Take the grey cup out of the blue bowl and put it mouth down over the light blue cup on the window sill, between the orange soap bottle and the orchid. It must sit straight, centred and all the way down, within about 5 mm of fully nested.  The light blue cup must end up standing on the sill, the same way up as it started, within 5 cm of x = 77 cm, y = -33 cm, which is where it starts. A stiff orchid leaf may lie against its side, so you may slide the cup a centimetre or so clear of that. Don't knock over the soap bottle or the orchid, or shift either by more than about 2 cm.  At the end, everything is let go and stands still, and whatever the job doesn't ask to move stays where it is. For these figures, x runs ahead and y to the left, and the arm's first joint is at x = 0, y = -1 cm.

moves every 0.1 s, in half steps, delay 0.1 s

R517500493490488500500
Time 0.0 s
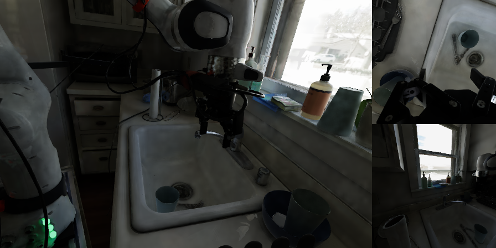C525 R530564366502600491443508582087e420461340

R536502488480476499500
R552504483469464499500
R562506483465458500500
R566510484464456502500
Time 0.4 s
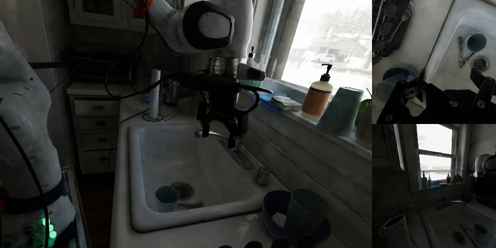C525 R534565364504598482435516574087e423461342

R568510484464456502500
R568512484464456502500
R566514484465456500500
R564516485465456500500
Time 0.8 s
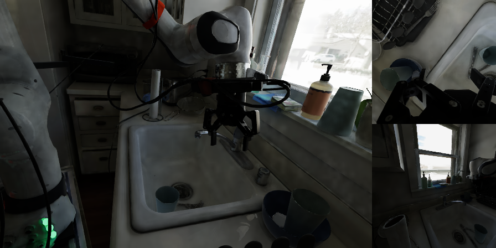C525 R542567361509594466421527555087e430462346

R565518487465456500500
R563520487465456500500
R563522489465456500500
R561524489465454500500
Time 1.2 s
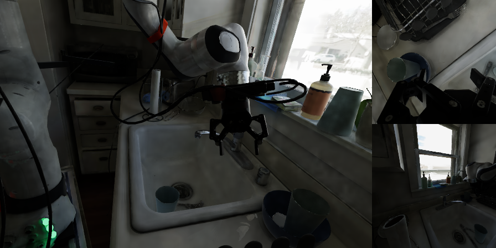C525 R549570358518586453412535531087e437463350

R559524492465454500500
R557526492467456500500
R556528492467456500500
R552530493467456500500
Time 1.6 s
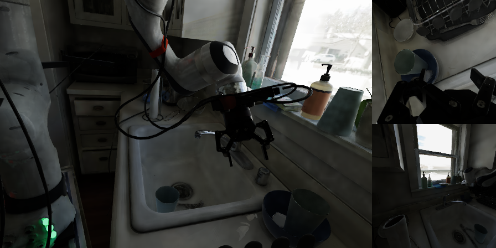C525 R557575356529577443408539505087e443465353

R548530494466456502500
R544532494468456502500
R542534495468456502500
R539534493468456502500
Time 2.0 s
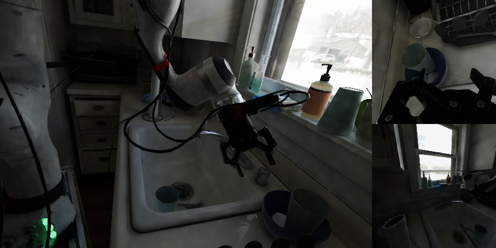C525 R564579355543566438410537477087e448467356

R537534492467456500500
R535534490469458499500
R533536490469458499500
R531534493471460499500
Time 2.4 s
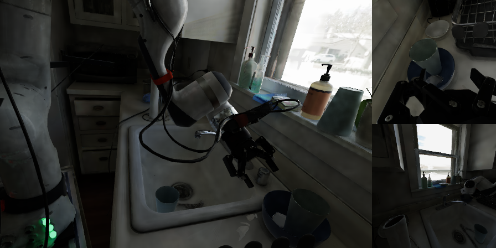C525 R570584353557554438418529451087e453469358

R529534493471460499500
R530532495471460499500
R528530495471460499500
R518522497480472499500
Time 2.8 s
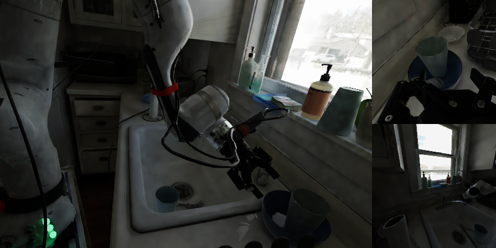C525 R575589352570544443431519430087e458472360

R516518497482474499500
R514514498484476499500
R514510498483476497500
R507508495489482498500
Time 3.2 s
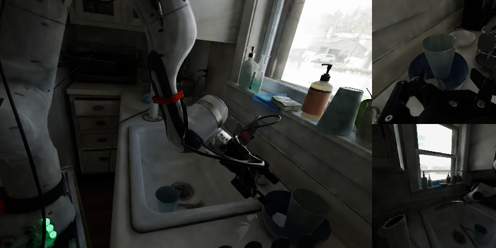C525 R578592351577538449442510419087e461474361

R507508495487482496500
R509506494485480496500
R511506494483478497500
R509504492485482496500
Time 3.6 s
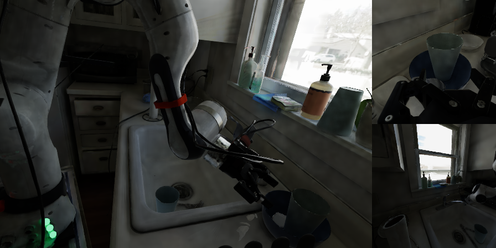C525 R579594351582535455451503413087e463475362

R505500493491490495500
R501496494495494495500
R499494496499498494500
R499492494499500494500
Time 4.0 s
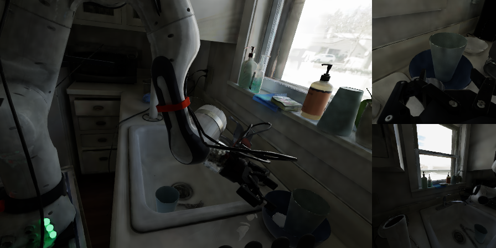C525 R580595351585533458456499410087e464476362

R499492494
R497494496
R498496498
hold
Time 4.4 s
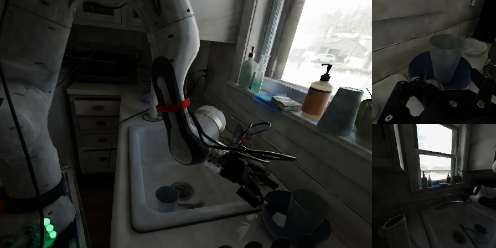C525 R580595350585531458456499410087e464476362

hold
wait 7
R522502488
R547504476
R569512466
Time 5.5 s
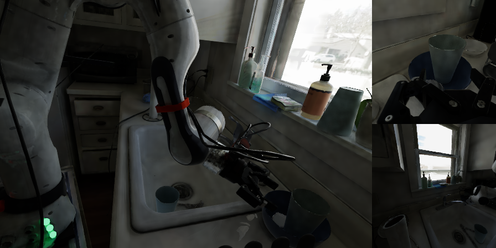C525 R581594350586530458456499410087e464476362

R586526459
R587540461
R582548468503498506500
R571548476503498506500
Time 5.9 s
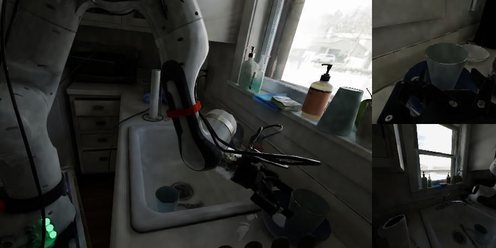C525 R589593344586528457456499410087e468479362

R560544482505498505500
R545536490505498507500
R532528495503498508500
R522522498503498506500
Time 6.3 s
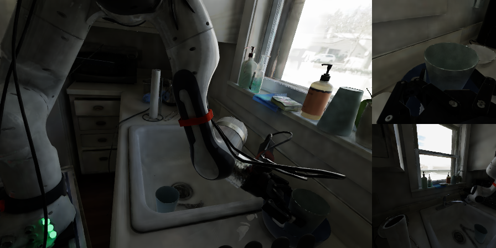C525 R596597342586528458456500410087e474483362

R516520497503498506500
R514520498503500506500
R514520498503500506500
R513518496503500506460
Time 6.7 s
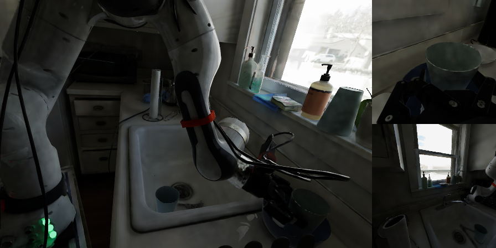C525 R597597342586529458457500410087e474484362

R510512496503500504460
R506508497500500502460
R502504500500500502460
R498504500500500502460
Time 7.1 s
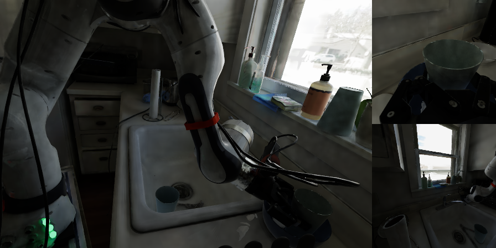C525 R599599341586531459456500410078e476485362

R496504501500500502460
R496502501
R496502501
R496502501
R496502501
R494472503488496500490
R495440505475490498490
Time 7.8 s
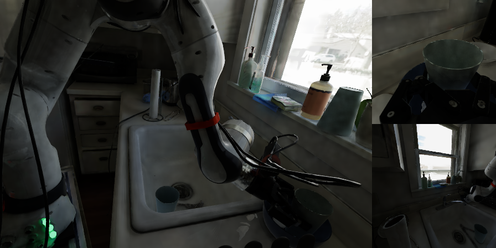C525 R599599341586531459457500410078e476485362

R493412507461486497490
R490386512452482492490
R482368515445482489490
R477364520443482490490
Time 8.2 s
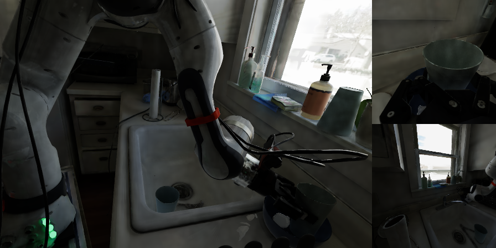C525 R600592342588526460463484408078e473483362

R472364525441484490490
R468366526441486490490
R466368528439486488490
R467370530439488490490
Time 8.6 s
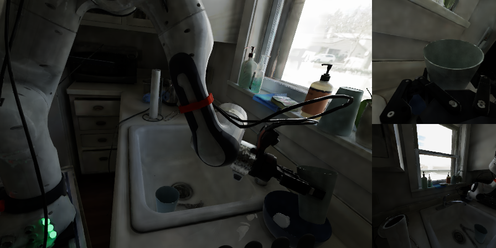C525 R600578346592514463471460413078e467478362

R465372532439490490490
R465372534439490490490
R464374537439492490490
R464376539439492490490
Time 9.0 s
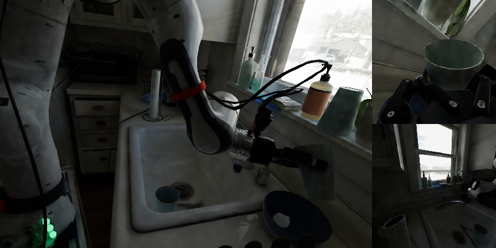C525 R598564351594503467476436427078e460473361

R464380539440494492490
R464382541440496492490
R464384541440498492490
R466386540440498492490
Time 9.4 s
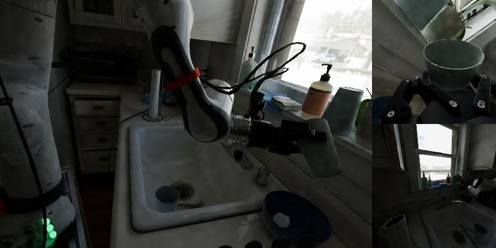C525 R597551357596494472479417448078e454470359

R466390540440500492490
R468394538440500492490
R470396538440502492490
R472400537440502492490
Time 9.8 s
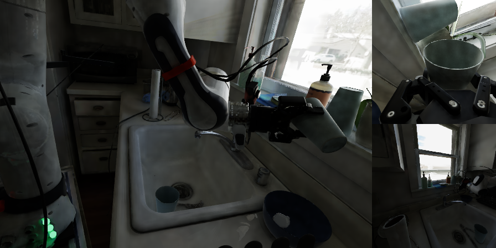C525 R595539364596487476480406474078e449467357

R476402537440504492490
R478406536440504492490
R482408536440506492490
R484410535440506492490
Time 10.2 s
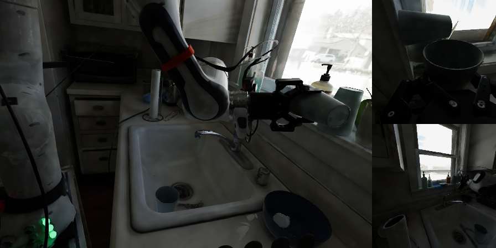C525 R595529370596481481482402502078e445466355

R490412534440506492490
R494414536442506492490
R500418533442508494490
R502422532440508494490
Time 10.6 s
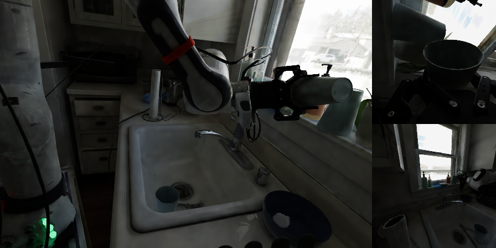C525 R595521374596477485482407531078e443465354

R505426532440508496490
R507432529441508498490
R511436527441508498490
R512438524441508498490
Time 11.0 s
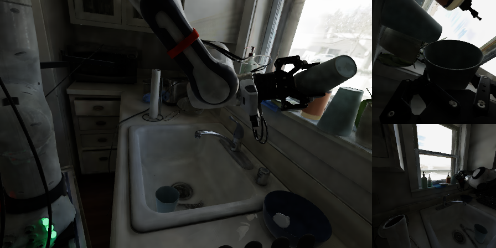C525 R597514378596473488485420558078e443465353

R516442522441510498490
R519446517441510498490
R524450512444508495490
R517460507459508497490
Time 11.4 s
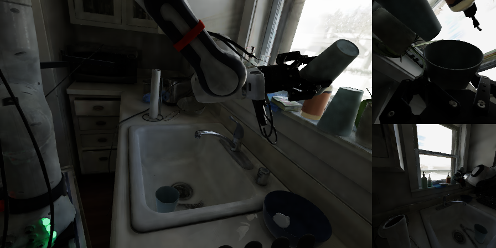C525 R600509381596472493488439579078e443465353

R523464506460504493490
R514472510467508498490
R516468520457510497490e475522638
R520460523447512497490e469536674
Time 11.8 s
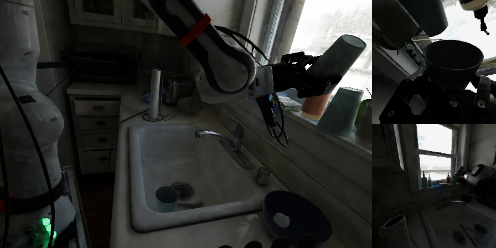C525 R603508380596472495490451587078e443465356

R521442525440514494490e464546693
R521418527435514489490e462558701
R520400531438514484490e462564691
R517402538438512482490
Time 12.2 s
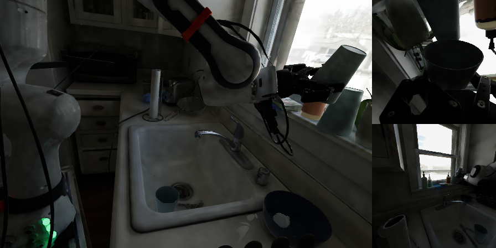C525 R606511378597477496497470595078e443469370

R514432536438512484490
R508462523456508489490e491572623
R504474513472506491490
R502476512486502490490
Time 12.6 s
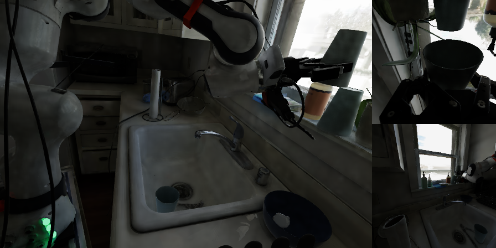C525 R608504382596473499500496600078e440477389

R499476508494502491490
R499476506499500492490
R499476504501500494490
R499480504
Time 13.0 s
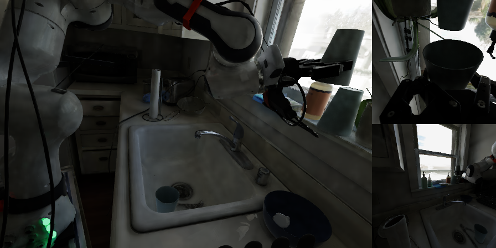C525 R608503383596471499501501600078e439480395

R499486504
R497494505
R497498505
R498500502
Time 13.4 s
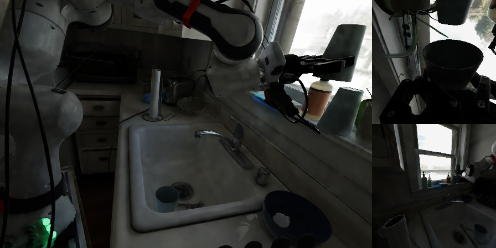C525 R608501383595470499501501600078e439481395

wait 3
R525502502501498506490
R552504507502496512490
R577510511502494512490e568538517
R591512513502492510490e581556524
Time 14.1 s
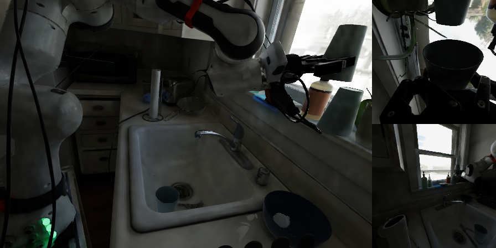C525 R610501384596471499500499600078e441482395

R588516513499492506490
R582526518497492505490
R570530518495492507490e565570533
R560526516495492507490e556564529
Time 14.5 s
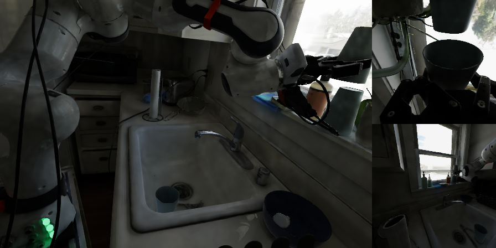C525 R621502385596471502497498600078e450488398

R545524515495492507490
R535526512495492505490
R526532508497494507490
R521536503497496505490e520532513
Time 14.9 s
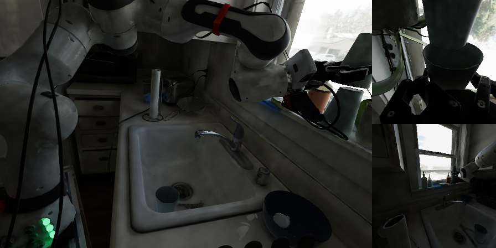C525 R626505386596472506493499600078e455494401

R517542503499496504490e519532515
R513550504498494502490
R511560506498492502490
R511568506498492500490
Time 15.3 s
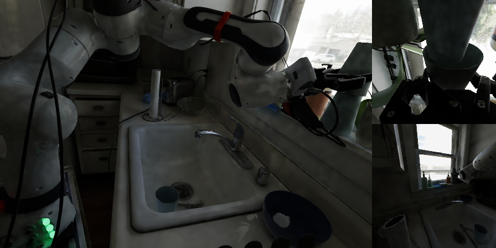C525 R627510387596474507492498600078e457498403

R510576500498494500490
R509580494
R509578492e518548519
R507572491e516550522
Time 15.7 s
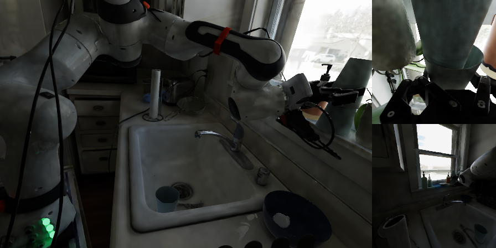C525 R628521388596474510489499599078e459503406

R507558493
R507552493
R505544491
R505536491
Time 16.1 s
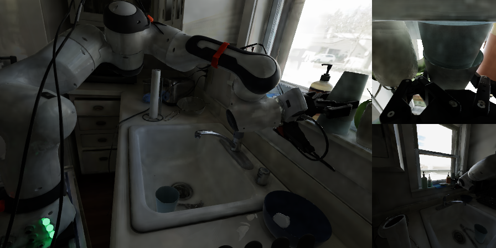C525 R628529389596474510489500599078e460509409

R505526491e508526509
R503522491e506526509
R503522493
R503522493
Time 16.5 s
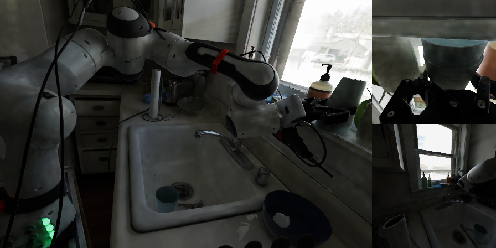C525 R628533388596474510489499599078e461512410

R501520496
R501518494
R501514494e503522508
R501514494e503520506
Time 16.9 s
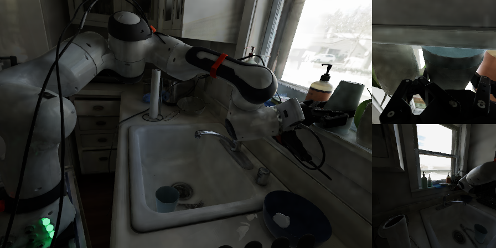C525 R628535388596474510489499599078e461515411

R501514494
R501514496
R501514496
R501514496
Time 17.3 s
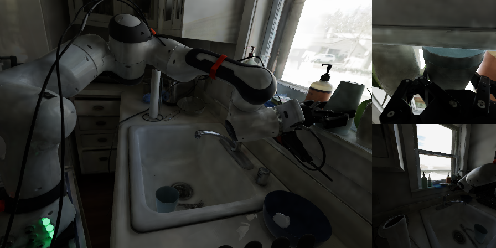C525 R628535388596473511489499599078e461516411

R501512496
R501512496
R501512496
R501512496
R502506498498500502514
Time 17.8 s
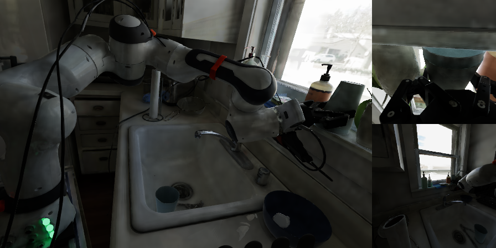C525 R628535388596473511489499599078e461517412

R502500498498500502510
R502500498498500502510
R502500498498500502506
R483494497
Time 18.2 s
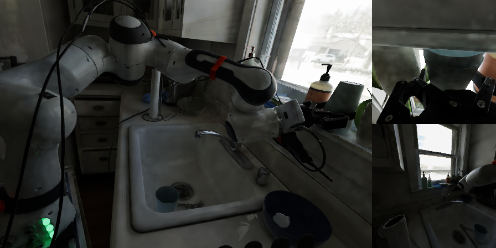C525 R629536388596473511489500599088e461517412

R464488494
R436480493
R418474494e424480531
R418476498e426482529
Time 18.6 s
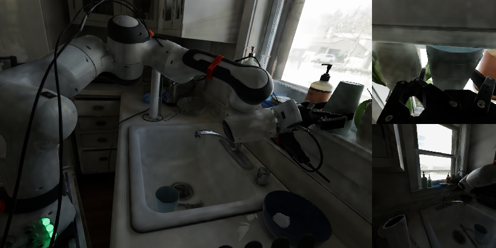C525 R625535387596474510489500599088e458517413

R422476497
R434480495
R444482493
R454484494
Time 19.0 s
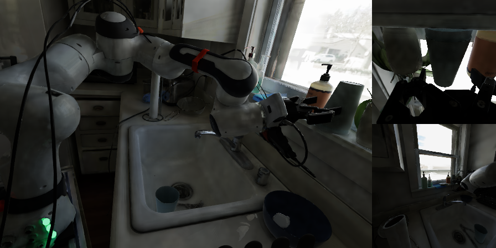C525 R615533386596474510490500599088e449516417

R461486495
R467486498e469492507
R469486497e471494507
R471486499
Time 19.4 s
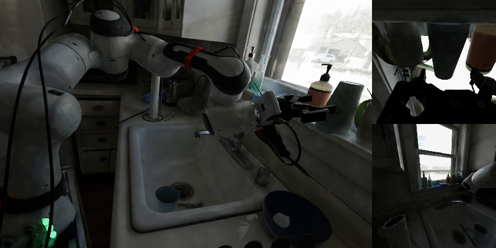C525 R611531385596474510490500599088e445515419

R472488501
R474490500
R480492501
R486492502
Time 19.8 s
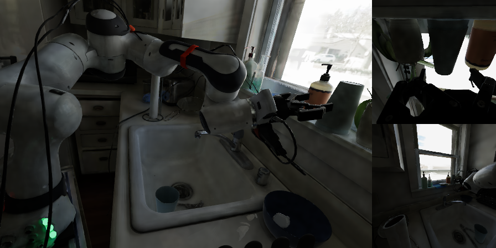C525 R608530385596474509490499599088e442515419

R490492504
R492492503
R492494503
R492494503
